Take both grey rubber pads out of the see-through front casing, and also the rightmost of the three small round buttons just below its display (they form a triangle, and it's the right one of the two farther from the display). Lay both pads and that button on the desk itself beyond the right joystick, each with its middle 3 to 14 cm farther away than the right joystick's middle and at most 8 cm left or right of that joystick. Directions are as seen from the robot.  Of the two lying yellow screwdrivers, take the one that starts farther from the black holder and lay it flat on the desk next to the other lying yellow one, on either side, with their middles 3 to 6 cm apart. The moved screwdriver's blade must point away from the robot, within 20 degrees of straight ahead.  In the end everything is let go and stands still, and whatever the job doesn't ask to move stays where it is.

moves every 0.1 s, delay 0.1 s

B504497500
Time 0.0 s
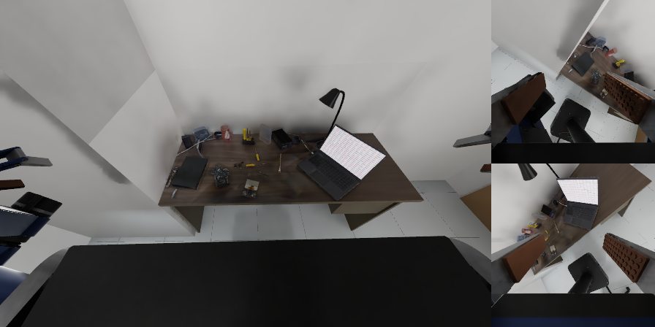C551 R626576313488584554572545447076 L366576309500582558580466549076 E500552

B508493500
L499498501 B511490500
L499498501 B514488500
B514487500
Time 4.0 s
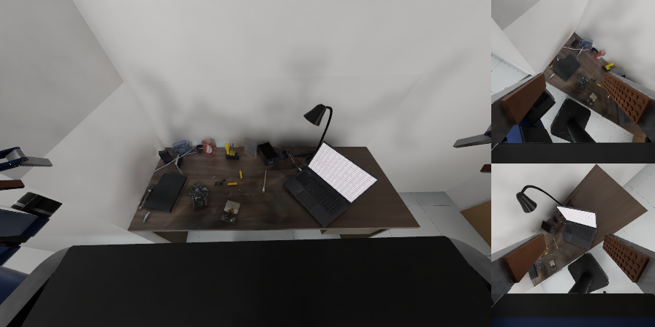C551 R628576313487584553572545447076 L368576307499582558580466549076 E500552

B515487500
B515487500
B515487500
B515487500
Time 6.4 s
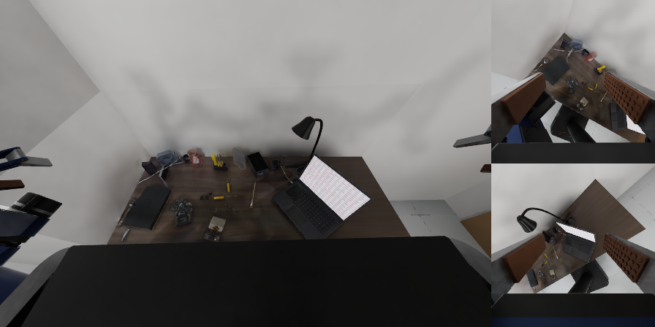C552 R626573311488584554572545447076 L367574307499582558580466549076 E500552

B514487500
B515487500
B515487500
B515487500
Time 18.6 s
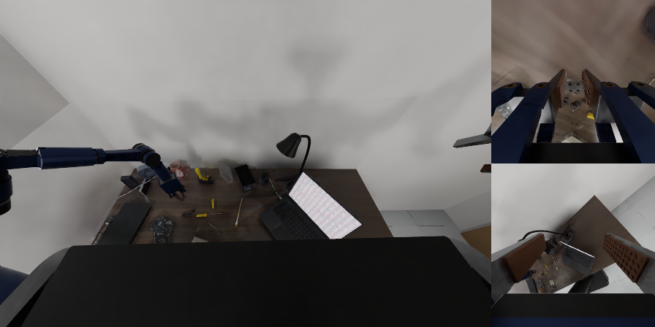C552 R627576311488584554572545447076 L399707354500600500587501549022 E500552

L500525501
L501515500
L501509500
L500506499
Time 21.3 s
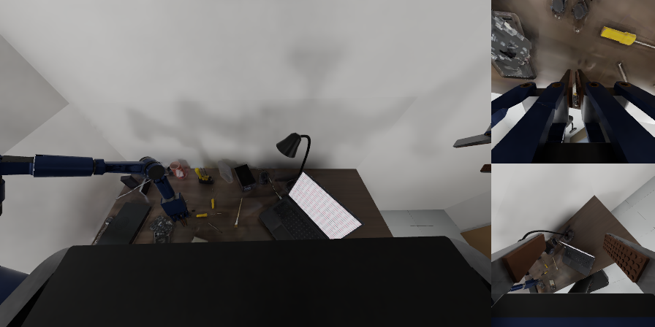C552 R627576311488584554572545447076 L418697306508595469595503531004 E500552

L520499449490506497500
L520499449490506497500
L520499449491506496500
L515512461493504497500
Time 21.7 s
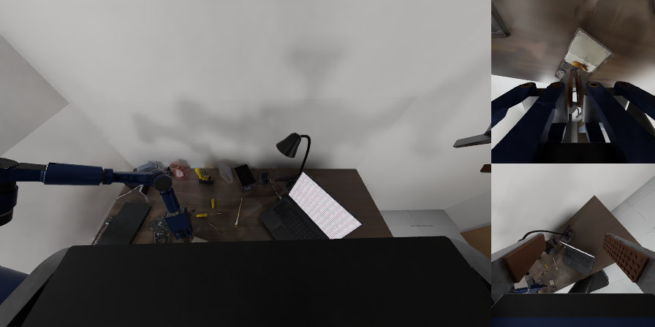C552 R627576311488584554572545447076 L427697284509589455598501522004 E500552

L511525473495503498500
L506524486498502499500
L502520495
L500513499
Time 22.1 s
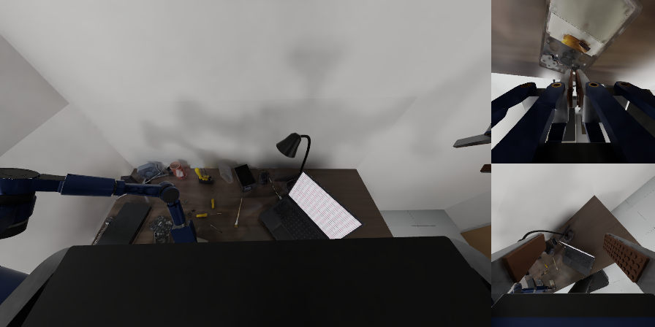C552 R627576311488584554572545447076 L430707277509587451598500519004 E500552

L500506499
hold
hold
hold
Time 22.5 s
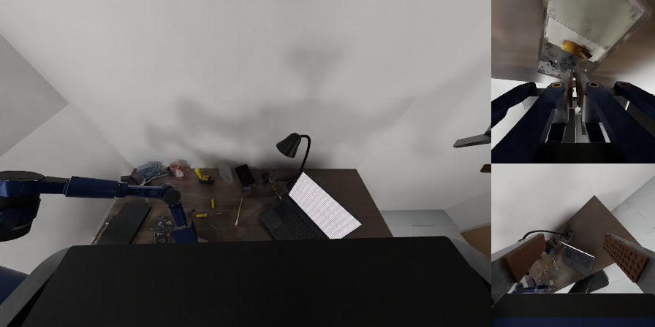C552 R627576311488584554572545447076 L431708277509587451598500519004 E500552

hold
L500505500
L499511499
L499508498
L500503499
L500502500
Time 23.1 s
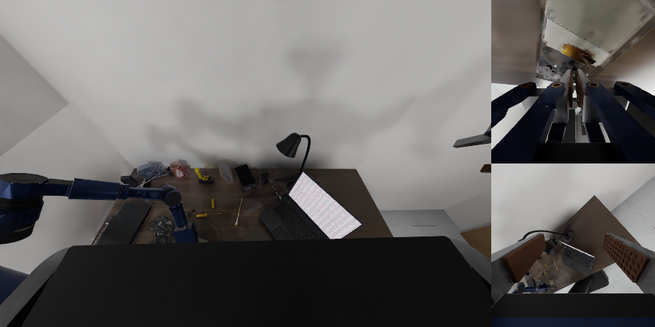C552 R627576311488584554572545447076 L430711276509587451598500519004 E500552

L500502500
hold
L500501500
L500501500500500500496
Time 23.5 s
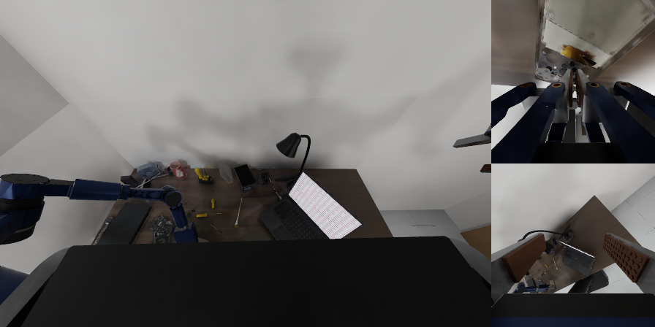C552 R627576311488584554572545447076 L430712276509586451598500519004 E500552

hold
L500500501
hold
hold
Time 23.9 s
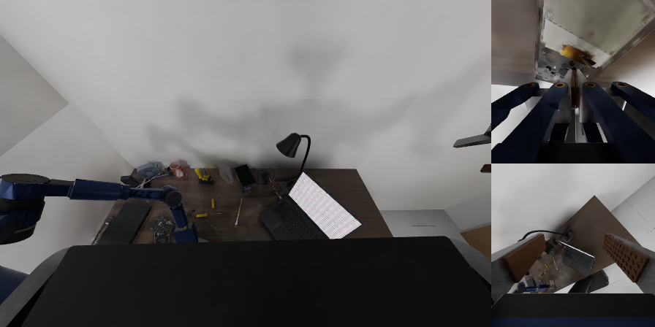C552 R627576311488584554572545447076 L430712276509586451598500519000 E500552

hold
L500498500500500500508
L500496500
L499492501
L500489501
L500492501
L500495500
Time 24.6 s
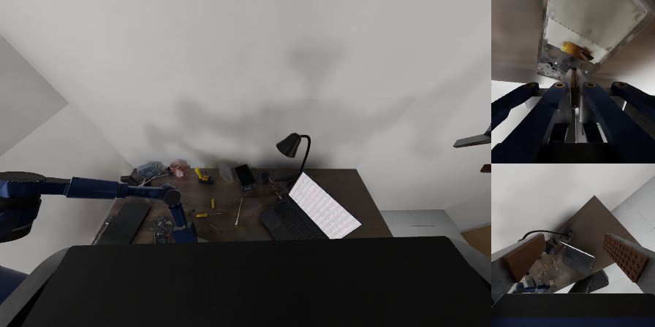C552 R627576311488584554572545447076 L430709277509587451598500518000 E500552

L500498500
hold
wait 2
L510499500
L520499501
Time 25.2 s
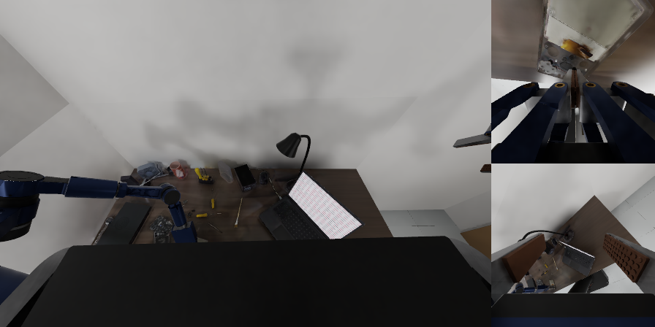C552 R627576311488584554572545447076 L432708277509587451598500519000 E500552

L526500501
L529500501
L528501501
L527503501
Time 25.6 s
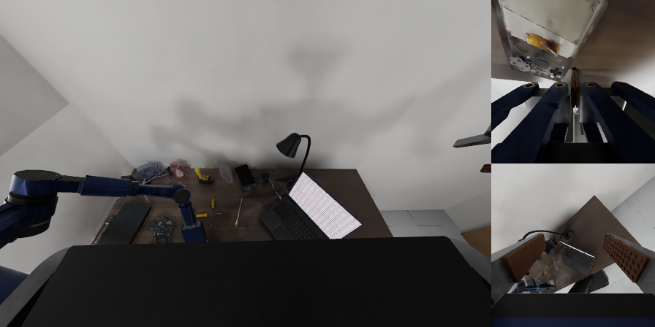C552 R627576311488584554572545447076 L443708277509586451598500519000 E500552

L516507500
L505510500
L500508500
L500504499
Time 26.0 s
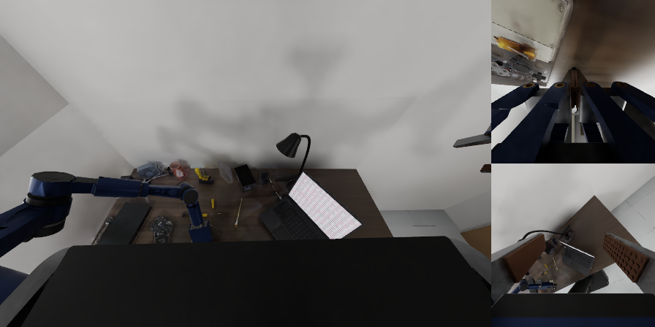C552 R627576311488584554572545447076 L447711278509587451598500519000 E500552

L500502499500500500516
L500500500500500500516
L500500500500500500511
hold
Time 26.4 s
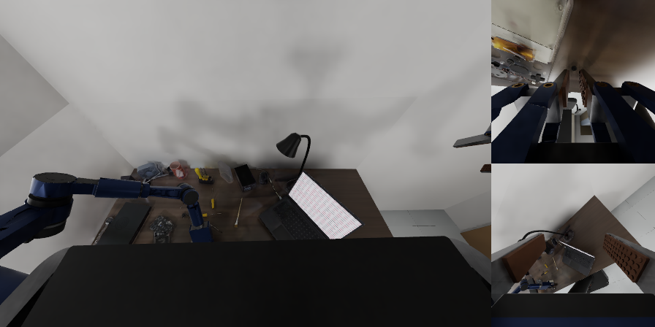C552 R627576311488584554572545447076 L447712278509587451598500519015 E500552

hold
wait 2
L501496500504500501500
L501493500508500502500
L500495500513501502500
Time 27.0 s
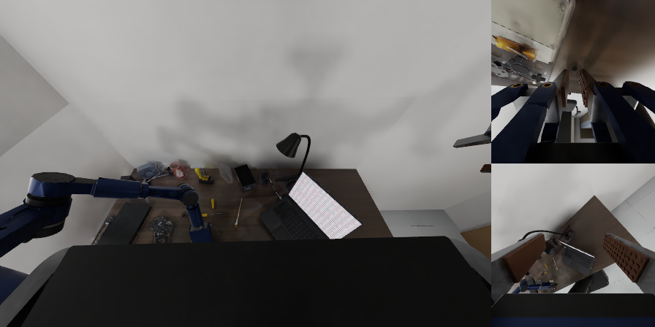C552 R627576311488584554572545447076 L447711277508589456598501519015 E500552

L500498500516501502500
L501498499517501502500
L501499499517501503500
L501499498516501502500
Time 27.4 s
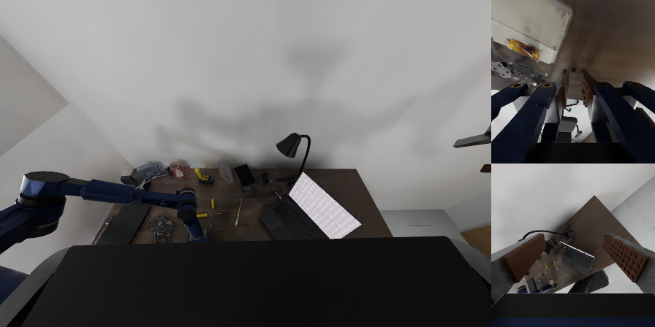C552 R627576311488584554572545447076 L447711279502598481598501519015 E500552

L502498497515501501500
L501499497510500501500
L501499497506500501500
L501500498503500501500
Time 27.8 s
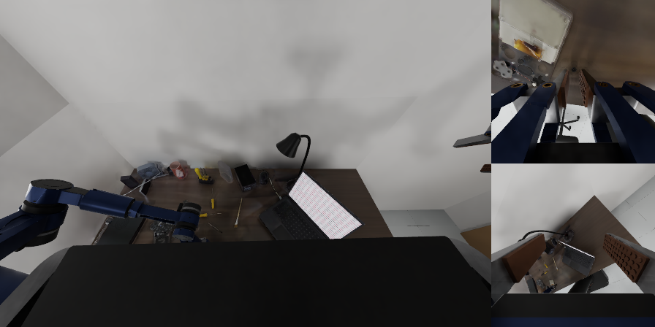C552 R627576311488584554572545447076 L447710278499600499598501519015 E500552

L501500499501500500500
hold
hold
hold
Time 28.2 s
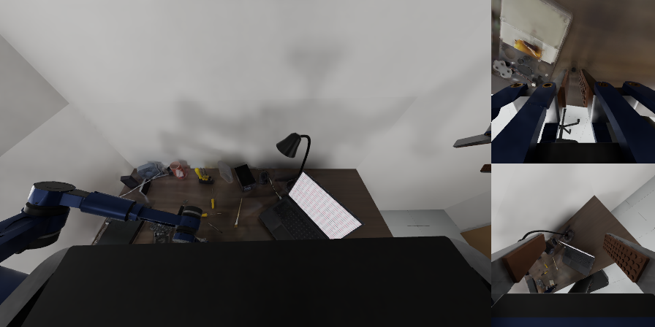C552 R627576311488584554572545447076 L447711278500600499598500518015 E500552

hold
L499505502500500500496
L498511504
L499509503
L500504500
hold
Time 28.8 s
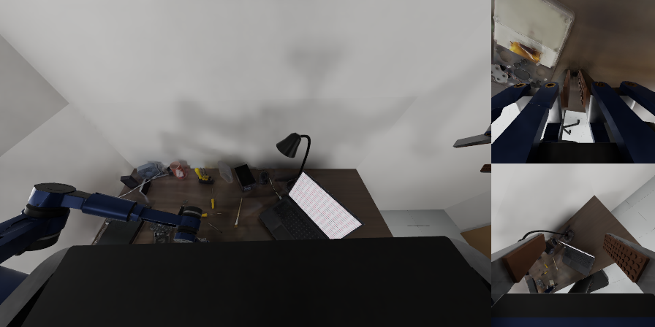C552 R627576311488584554572545447076 L447713279500600499598501519012 E500552

L500501500
hold
L500501500
hold
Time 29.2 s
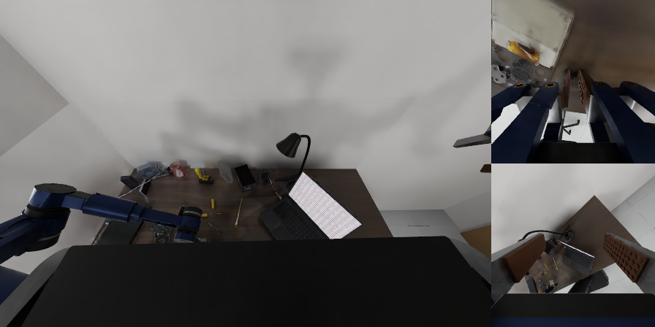C552 R627576311488584554572545447076 L447714279500600499598501519012 E500552

L500501500
L500501500500500500495
L500500500500501500495
L500499500500501500495
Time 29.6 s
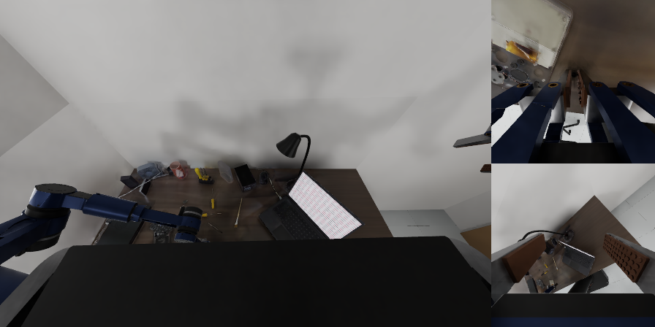C552 R627576311488584554572545447076 L447714279500600499598500518006 E500552

L500499500500500500495
L500500500500500500495
L500500500500500500495
L500498500500500500508
L500496500
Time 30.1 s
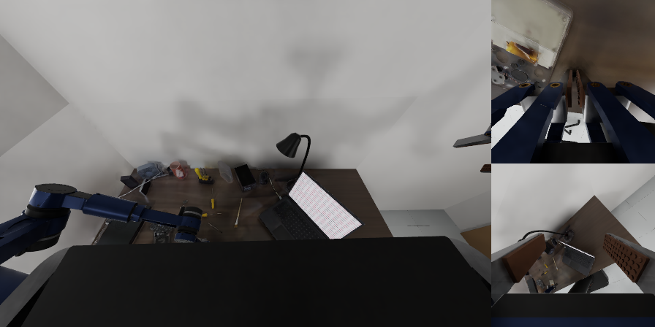C552 R627576311488584554572545447076 L447714279500600499598501518006 E500552

L499493500
L500490500
L500489500
L500490501
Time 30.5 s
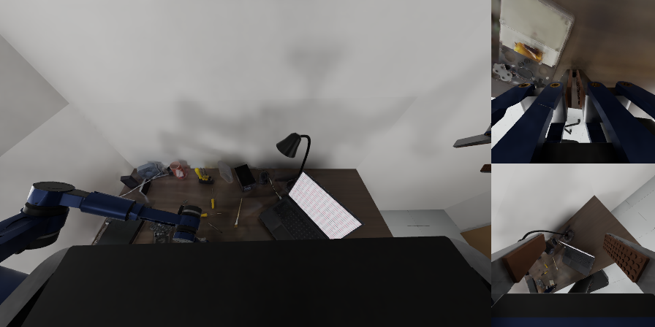C552 R627576311488584554572545447076 L447710278500600499598501518006 E500552

L500493501
L500494500
L500496500
hold
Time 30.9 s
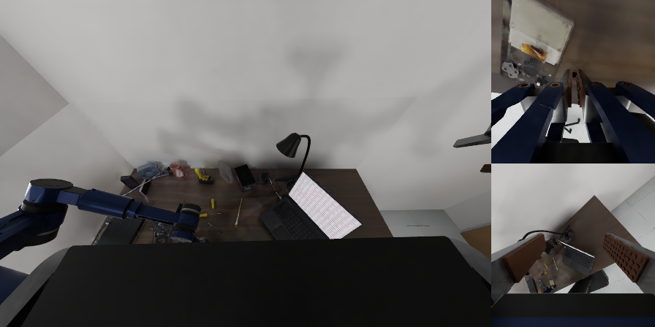C552 R627576311488584554572545447076 L447708279500600499598501518006 E500552

hold
hold
L496489507
L493478514
L486477529501497500500
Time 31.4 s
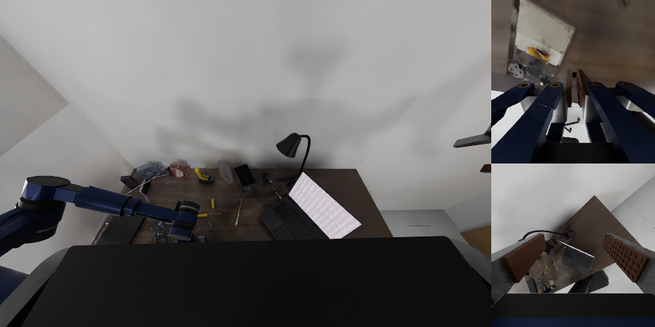C552 R627576311488584554572545447076 L445703281500600499598501518006 E500552

L479480541501494500500
L474489548501492501500
L473498550501491501500
L473501550500491500500
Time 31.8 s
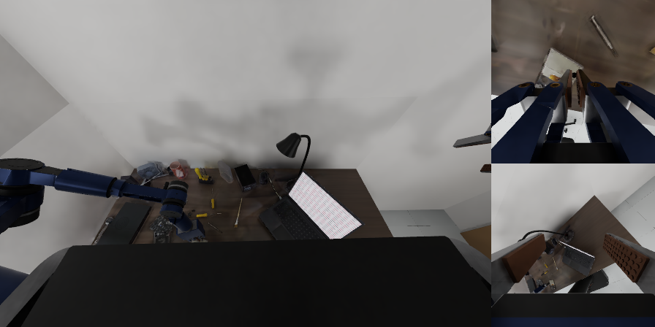C552 R627576311488584554572545447076 L434698302500600499595500530006 E500552

L473500551500490500500
L472500551501490500500
L473500549501491500500
L473500549500490501500
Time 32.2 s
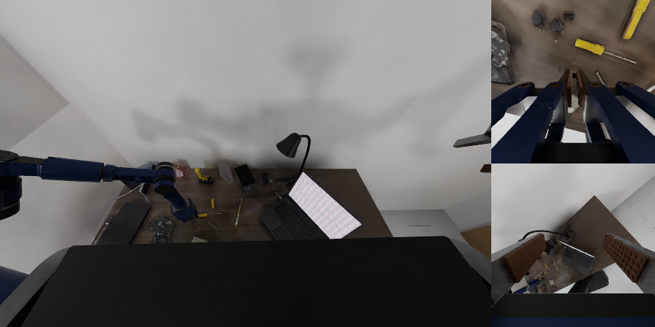C552 R627576311488584554572545447076 L424698320500600499591500542006 E500552

L473500550500490501500
L475508546500491500500
L477516542500491500500
L485526527500494500500
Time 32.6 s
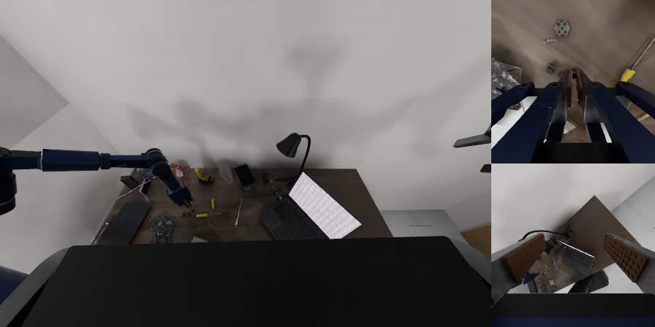C552 R627576311488584554572545447076 L412701341500600499584500555006 E500552

L494534512
L498527502
L500517498
L499509499
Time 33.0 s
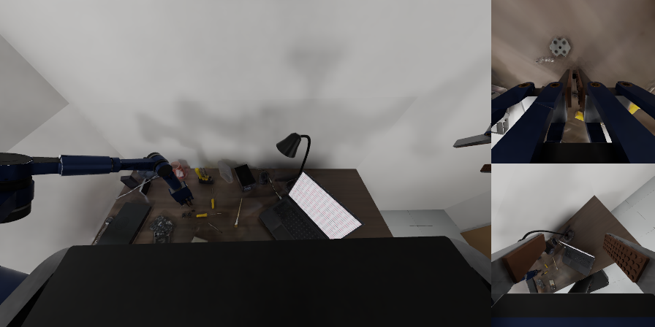C552 R627576311488584554572545447076 L411712344500600499583500556006 E500552

L500505500
L500502500
hold
hold
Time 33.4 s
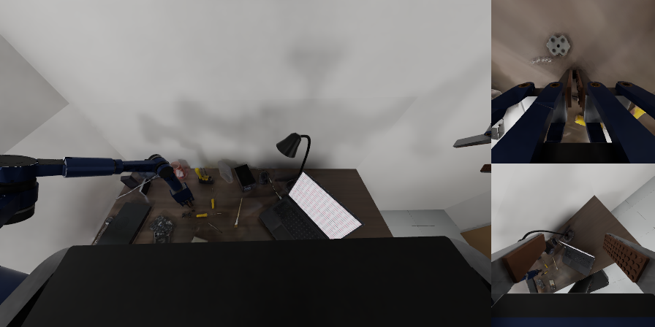C552 R627576311488584554572545447076 L411714344500600499583500556006 E500552

hold
L500500500500500500514
L501500500500500500508
hold
hold
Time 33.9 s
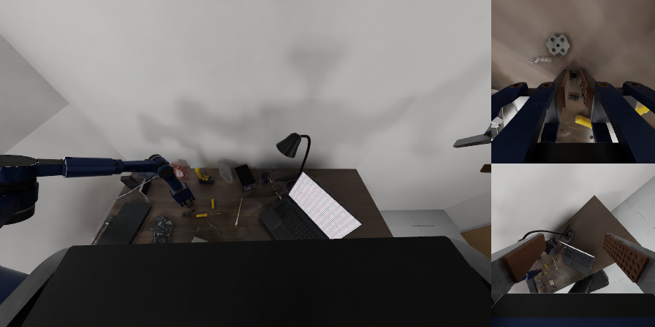C552 R627576311488584554572545447076 L411714344500600499583500556015 E500552

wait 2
L500488500
L500475500
L501466495501498500513
L503462488501495500513
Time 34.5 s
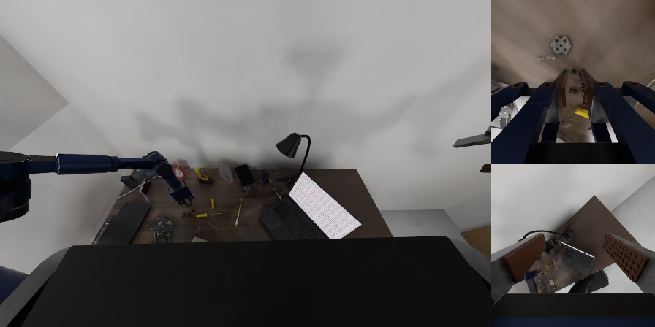C552 R627576311488584554572545447076 L411705342500600499582500557018 E500552

L505475478500485500509
L507489471500475500500
L510496464500475500500
L511499461500475500500
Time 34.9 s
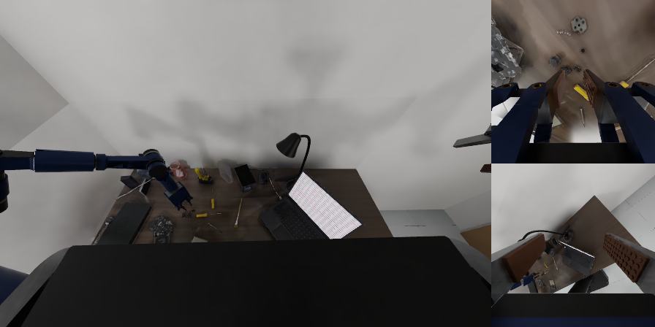C552 R627576311488584554572545447076 L415698331500600500559500581026 E500552

L510500460500474500500
L510500460500475500500
L511500460500475500500
L511501459500474500500
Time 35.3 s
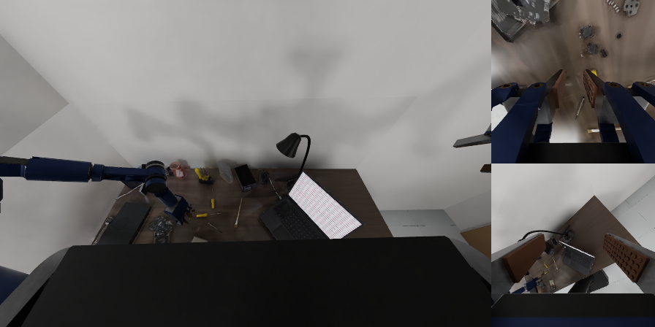C552 R627576311488584554572545447076 L420698312499600501515500599026 E500552

L512501459499475500500
L512500459499475499500
L511500460500474499500
L511501459500474500500
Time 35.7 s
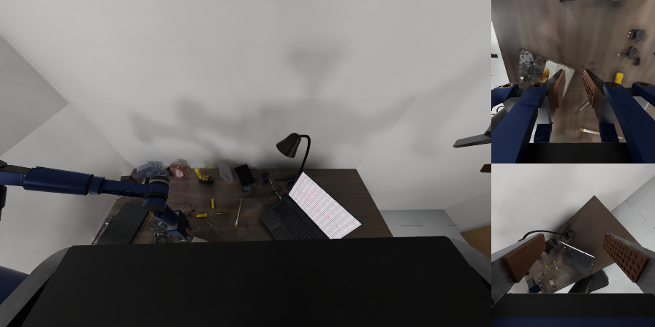C552 R627576311488584554572545447076 L424698296500600500478500598026 E500552

L511502461500475500500
L511503463499475500500
L505516475499486500500
L500530486
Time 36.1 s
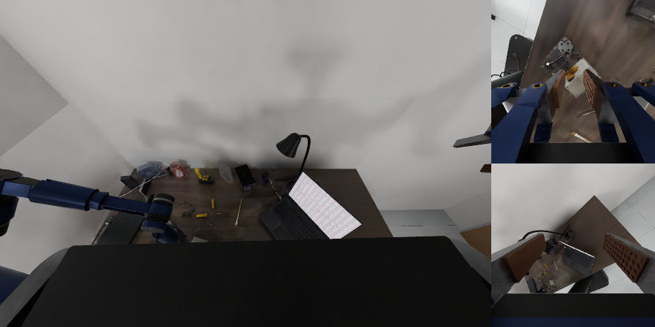C552 R627576311488584554572545447076 L428701282500600500448500585026 E500552

L494524490
L492515491
L494509496
L496504498
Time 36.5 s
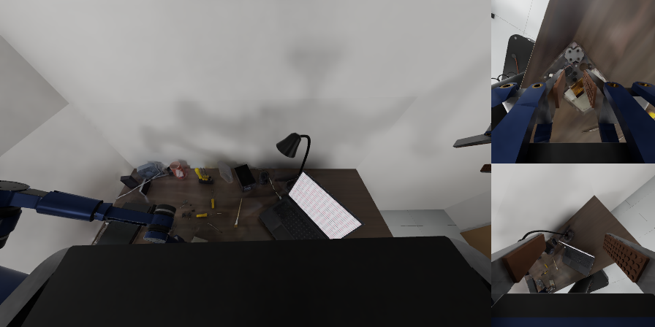C552 R627576311488584554572545447076 L426709279499600499448500585026 E500552

L498501499
hold
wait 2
L498504499
L496507498
